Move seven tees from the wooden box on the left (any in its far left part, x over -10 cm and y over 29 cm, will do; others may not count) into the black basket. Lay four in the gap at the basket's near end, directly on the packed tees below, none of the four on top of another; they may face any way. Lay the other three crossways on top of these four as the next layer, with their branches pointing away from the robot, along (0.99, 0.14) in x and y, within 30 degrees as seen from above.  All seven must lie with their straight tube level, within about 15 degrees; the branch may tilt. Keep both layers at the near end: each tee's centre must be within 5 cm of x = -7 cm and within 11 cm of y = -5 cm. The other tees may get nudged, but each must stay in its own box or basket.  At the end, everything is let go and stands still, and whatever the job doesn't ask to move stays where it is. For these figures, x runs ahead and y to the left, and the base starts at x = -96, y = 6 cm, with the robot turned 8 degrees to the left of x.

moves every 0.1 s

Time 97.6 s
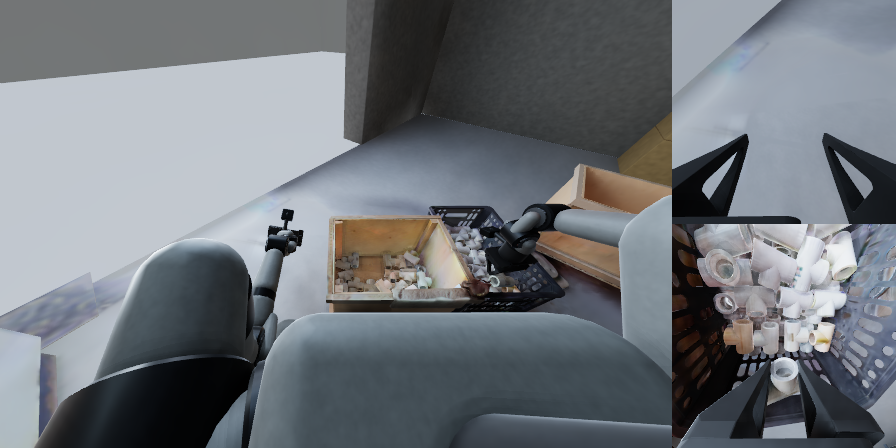C546 R625638327514599499599487507032e616536269 L445656386489565575598520497089e454604268

R499504506
R501499507
R501499506
R501499506
R500499506
R500500505
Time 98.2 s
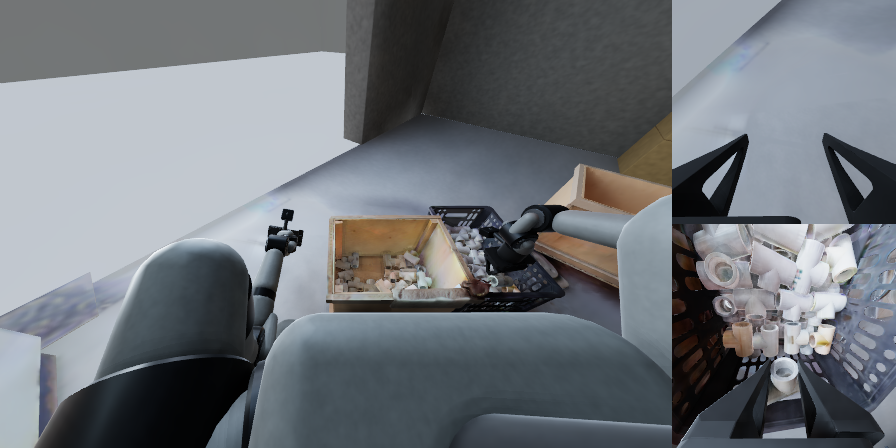C546 R626638328514599500599486507032e616537269 L445656386489565575598520497089e454604268

R499501503
R499501502
hold
hold
R499504502
R500508504
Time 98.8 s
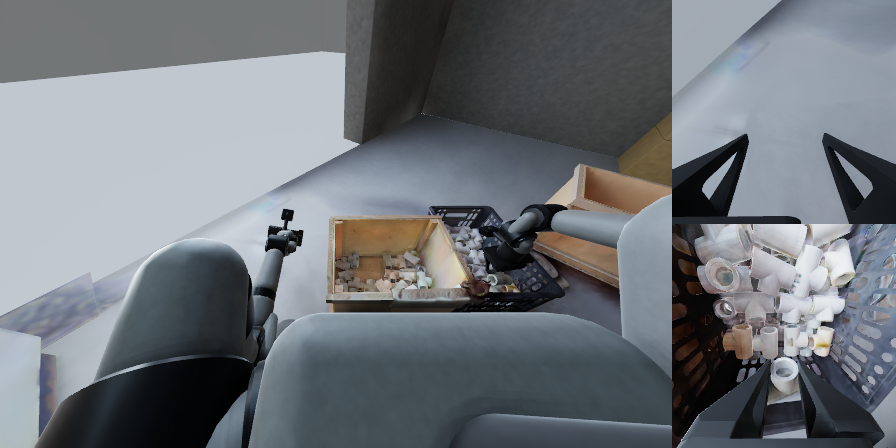C546 R626638329514599501599486507032e616537270 L445656386489565575598520497089e454604268

R500514502
R498519499
R498521496
R498518497
R499514498
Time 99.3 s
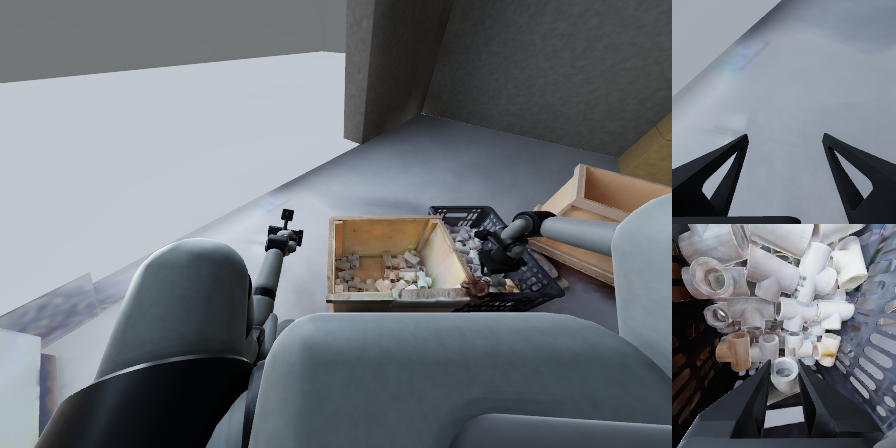C546 R626645330514599501599486507032e615542272 L445656386489565575598520497089e454604268

R499513498
R499513498e496504506
R499512498e496503506
R498507498
R498502502
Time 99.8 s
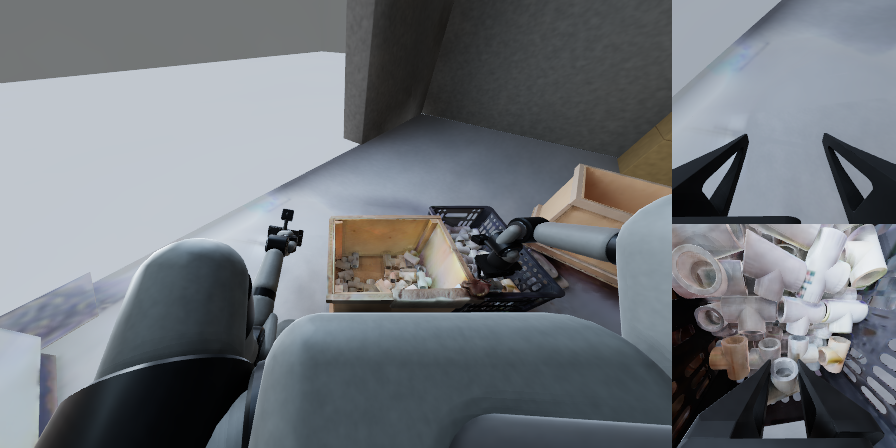C546 R626649329514599501599486507032e614543273 L445656386489565575598520497089e454604268

R500501499500499500515
R500502499500499500515
R500502499499500500511
R499502498
R499502497
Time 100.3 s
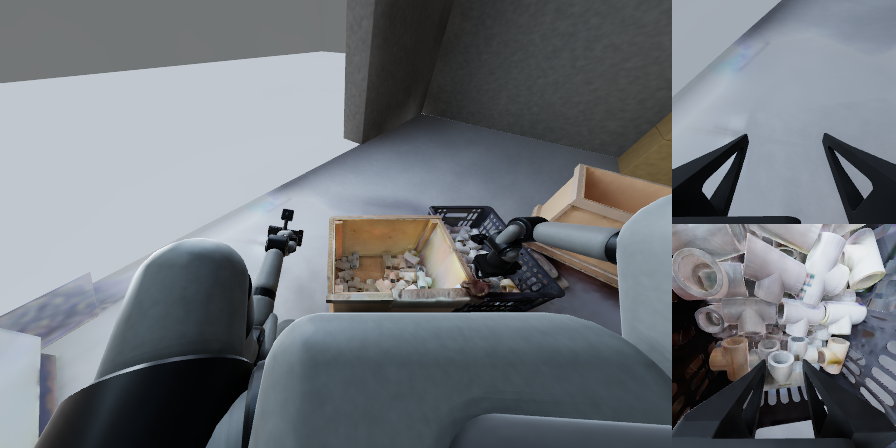C546 R626649330514599501599486507045e614544274 L445656386489565575598520497089e454604268

R500501498
hold
hold
hold
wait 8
R501494499
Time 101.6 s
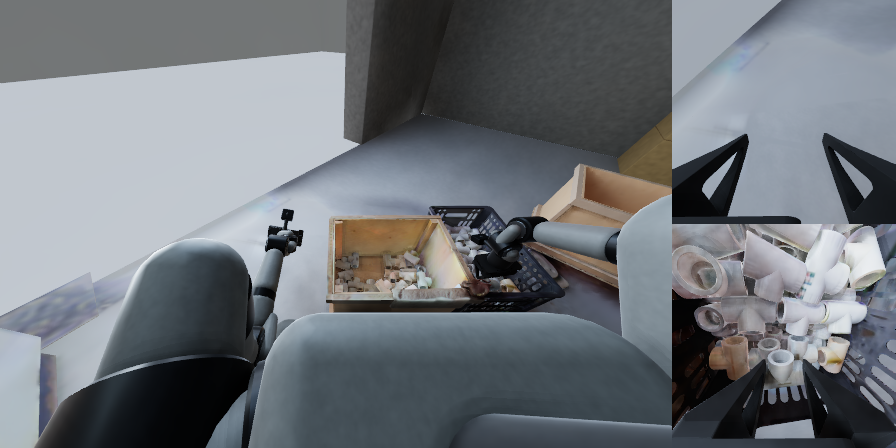C546 R626649330514599501599486507045e614543274 L445656386489565575598520497089e454604268

R501486498
R499474499500499500511
R500467499500498499511
R498458500498490499506
R497452500496484499500
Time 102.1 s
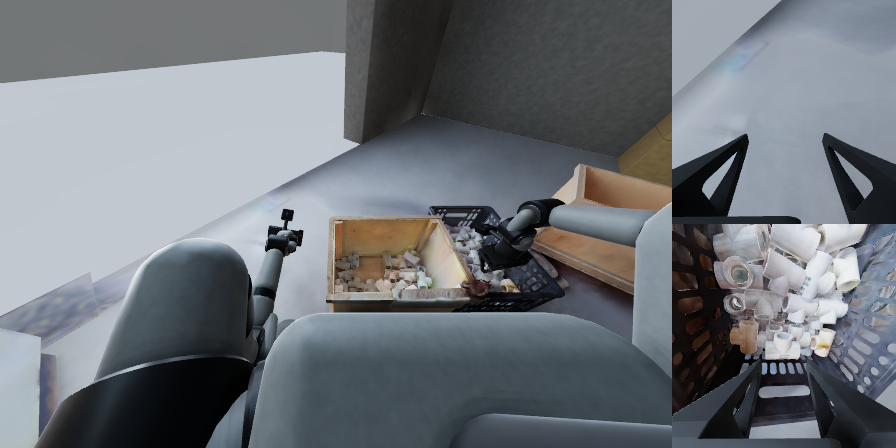C546 R623633329513599499598488518055e615533270 L445656386489565575598520497089e454604268

R491454501495482500500
R487460502495481499500
R475472501495481500500
R469479501495481500500
R463486501494481500500
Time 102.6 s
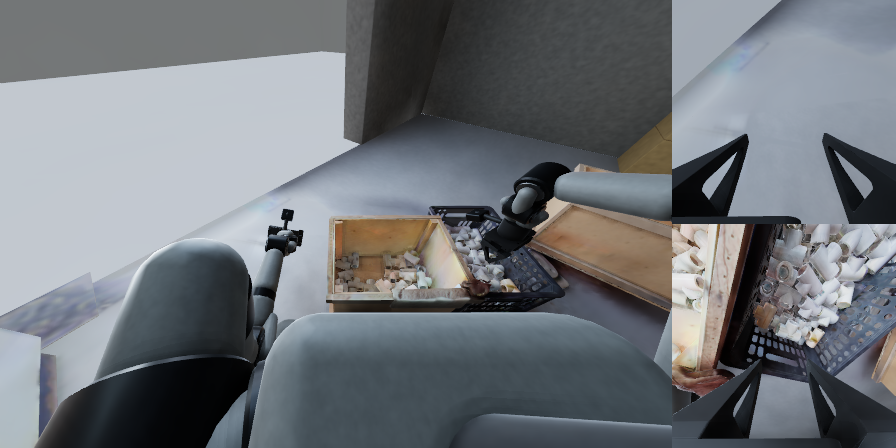C546 R613617329515599493586490550055e614523268 L445656386489565575598520497089e454604268

R457489504494480501500
R451493505495480501500
R451494505495480501500e486493518
R449497505495480501500e482493522
R448496509496480501500
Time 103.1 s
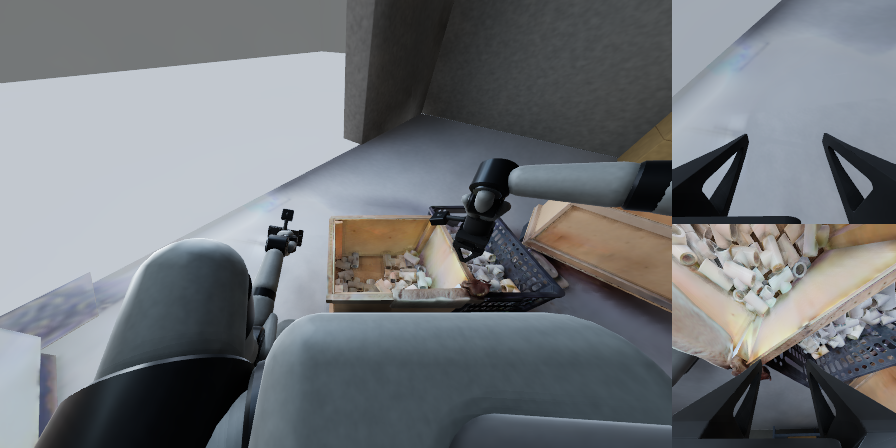C546 R590614330517598487564499576055e608521277 L445656386489565575598520497089e454604268

R447498510496479501500
R445503504495479501500
R443508504495479501500
R443513505494479501500
R444521507494480501500
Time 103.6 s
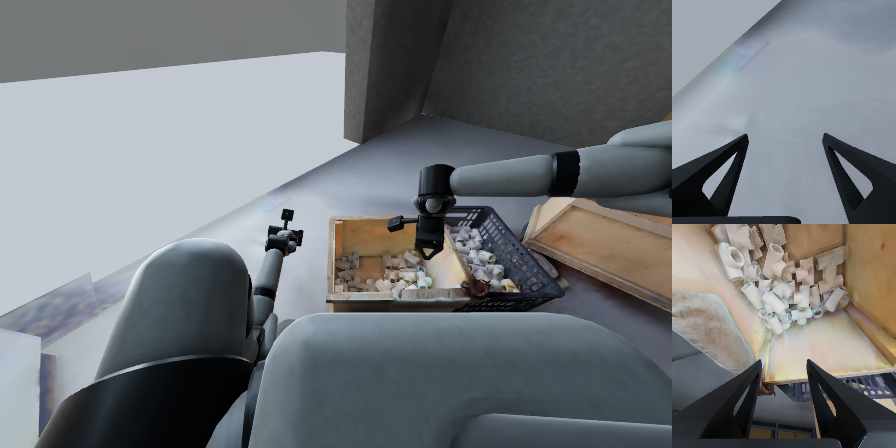C546 R566616332521597485537507593055e597522289 L445656386489565575598520497089e454604268

R446528506495481500500
R451539504496483501500
R455547501495486501500
R467555500496490501500e466537520
R472558500497492501500
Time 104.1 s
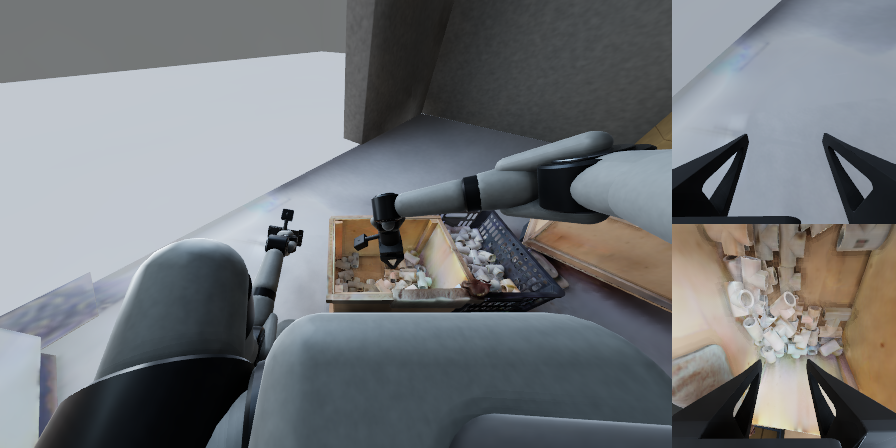C546 R544637336525595484512514598055e578536303 L445656386489565575598520497089e454604268

R475559502498494501500
R475560502498494501500
R476557500499494501500
R477553497498495501500
R481541497499497501500
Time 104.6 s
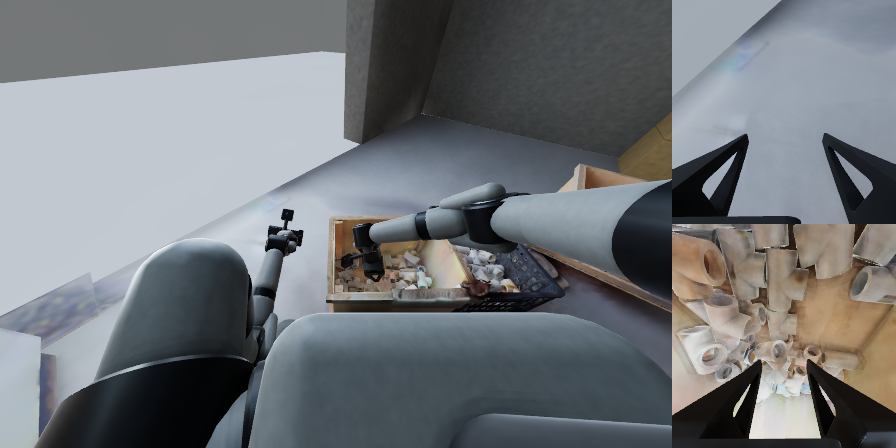C546 R536662338526595484505515599055e565554306 L445656386489565575598520497089e454604268

R485531496
R489517497
R493506500
R496502501
R497501502
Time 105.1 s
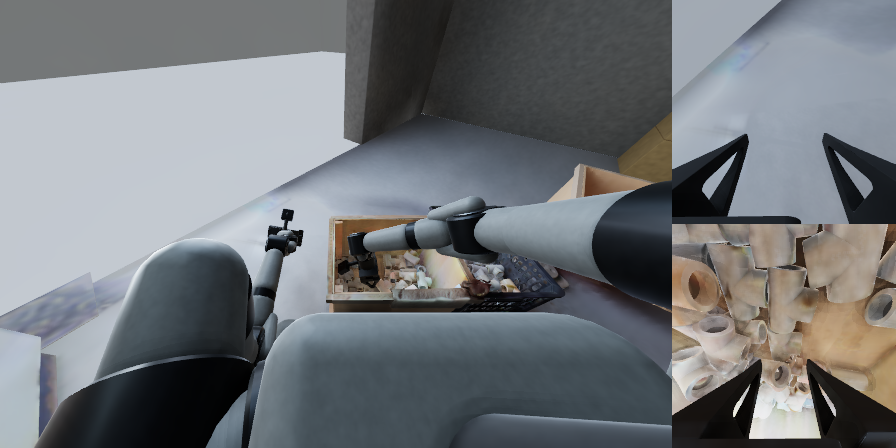C546 R533670336527595483505517598055e560560305 L445656386489565575598520497089e454604268

R497501502
R498501501
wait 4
R497498502499503507500
R495496503499506514500
R501494504499508515500
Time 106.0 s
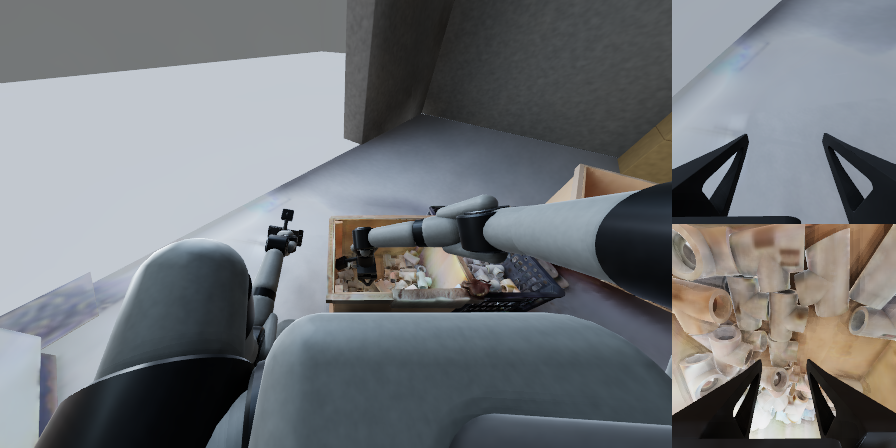C546 R528668338512598482506518598055e565560305 L445656386489565575598520497089e454604268

R505495504498509515500
R503495503498509515500
R502495503498508515500
R498501498497507513500
R496506497498507511500
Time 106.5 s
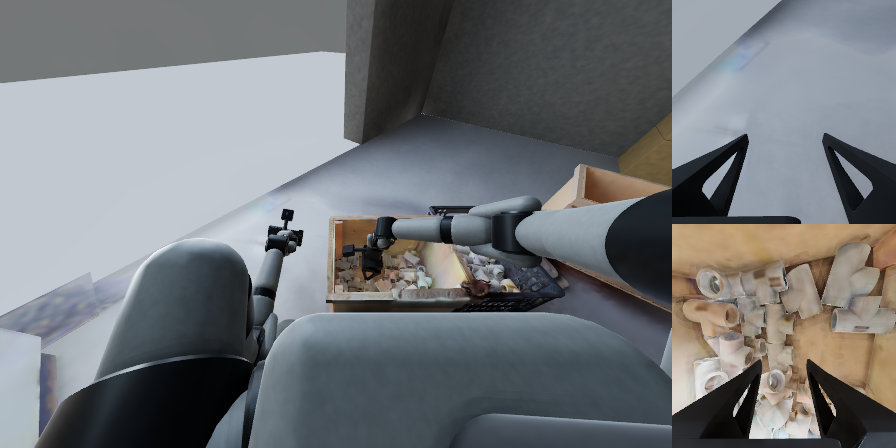C546 R527665341484597481513522597055e577559302 L445656386489565575598520497089e454604268

R497506496498504506500
R498506495
R497507496
R497508496
R495509495
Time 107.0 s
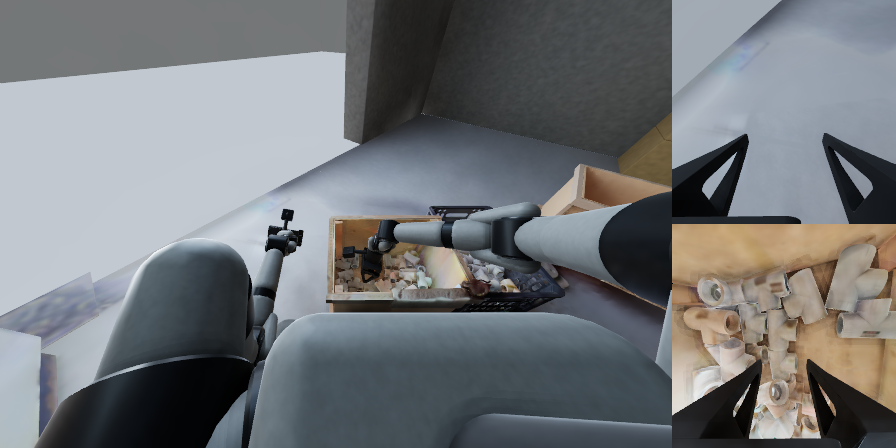C546 R525668339480596479515524596055e577561301 L445656386489565575598520497089e454604268

R496508498
R498505499
R499503499
R501502499
R501502499
R501502499
R501502499
R501502499
R501502499
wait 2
R499504499
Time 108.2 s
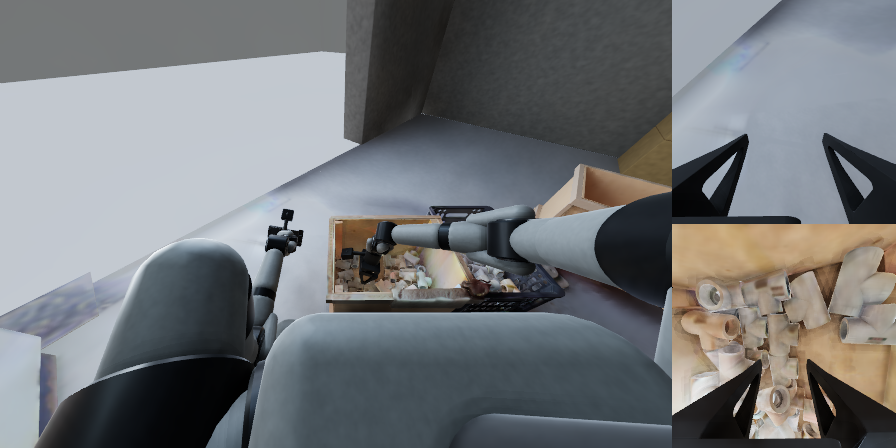C546 R524669339480596479515524596055e576563301 L445656386489565575598520497089e454604268

R498508498
R497513497
R494516497
R494515497
R494514497
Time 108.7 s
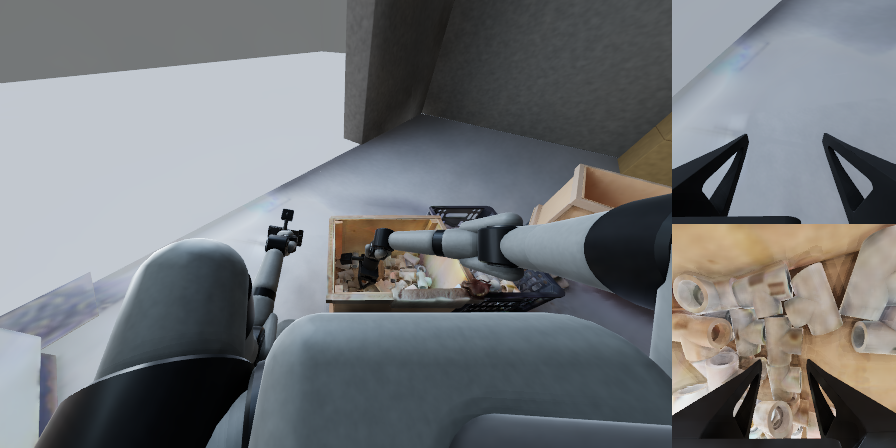C546 R524675337480596479515524596055e574566300 L445656386489565575598520497089e454604268

R495512498
R495511499
R495510499
R496509499
R497506500
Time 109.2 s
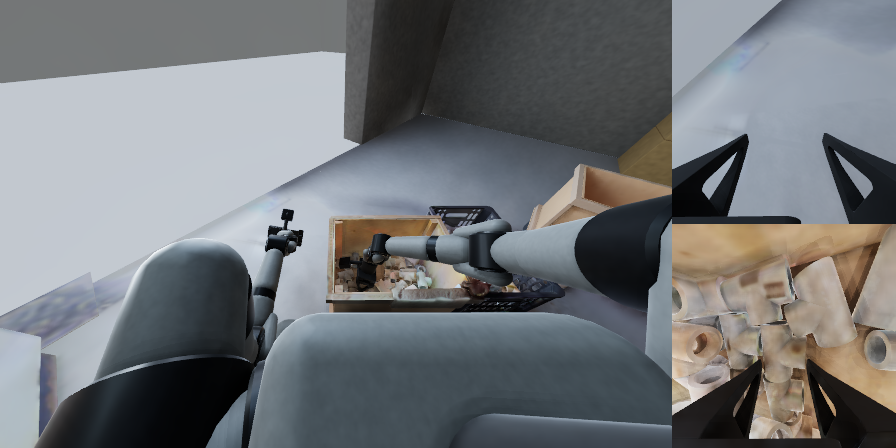C546 R522680336480596479515524596055e571570300 L445656386489565575598520497089e454604268

R498502500
R498500502
R499500502
R498500501501500501482
R498500501501500501482
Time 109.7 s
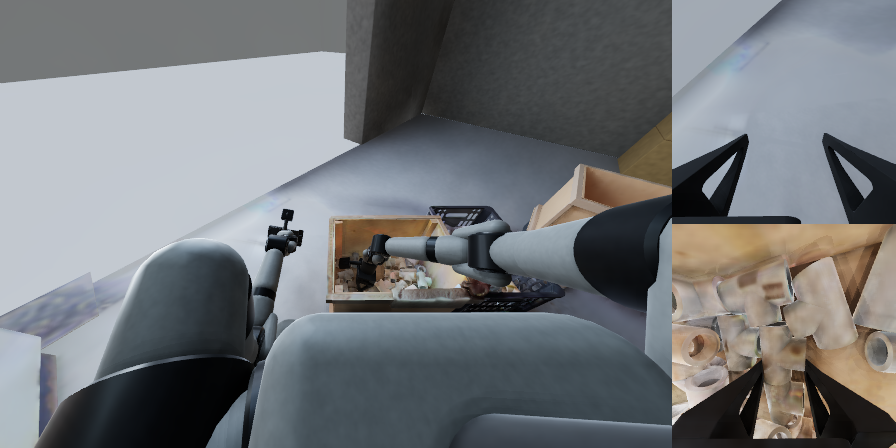C546 R522680336480596479515524596047e571570300 L445656386489565575598520497089e454604268

R498500501500499501490
R498500500500499501490
R500501500500500500490
R502498498
R504495497
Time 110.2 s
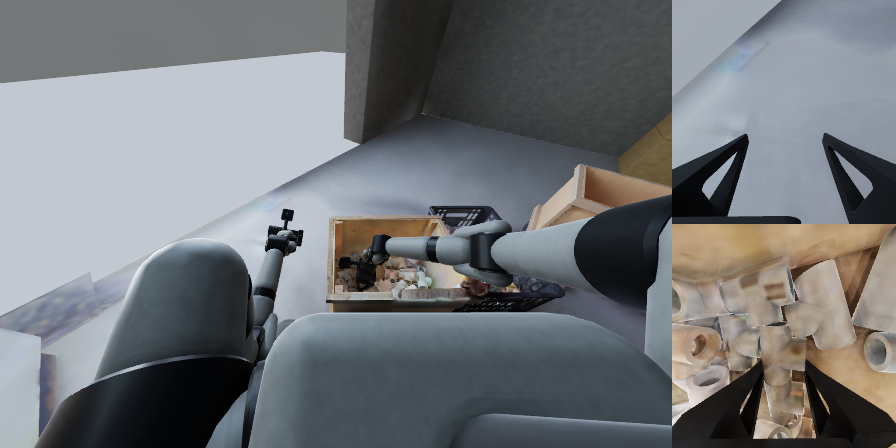C546 R522680336479596480515524596047e572569300 L445656386489565575598520497089e454604268

R503487497
R504482497
R503475499
R505472501
R506483502
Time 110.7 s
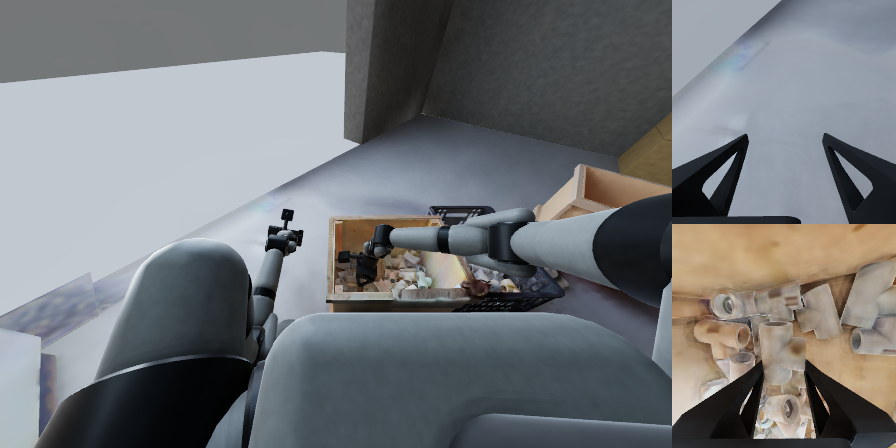C546 R521668336478595480514524596047e577563300 L445656386489565575598520497089e454604268

R507497501
R506504498
R505504497
R504504497
R504504497
R503503498
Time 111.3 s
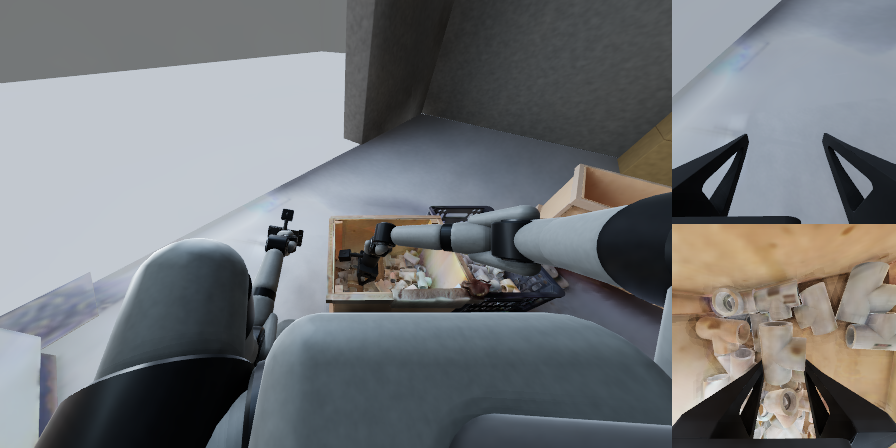C546 R522667336479596480514523596047e578562300 L445656386489565575598520497089e454604268

R502502499
R501502500
hold
hold
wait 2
R503491499
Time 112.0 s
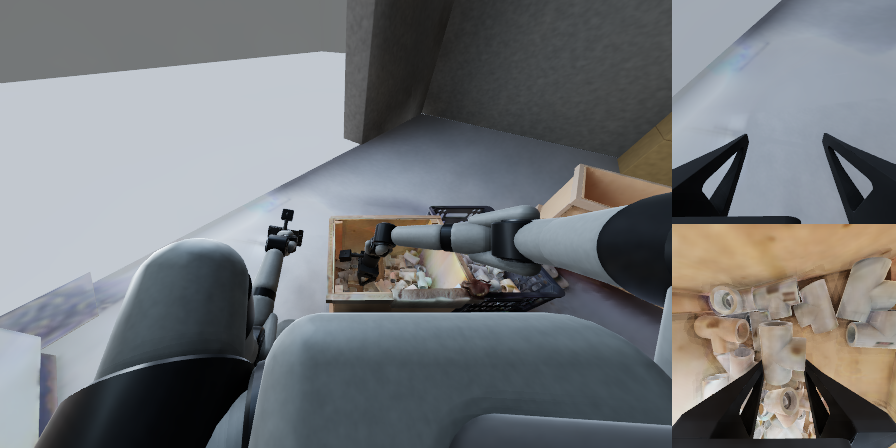C546 R522667336479596480515524596047e579561300 L445656386489565575598520497089e454604268

R507482499
R514466501501499501490
R519455503502499502490
R526448502502499502490
R531447500502499501490
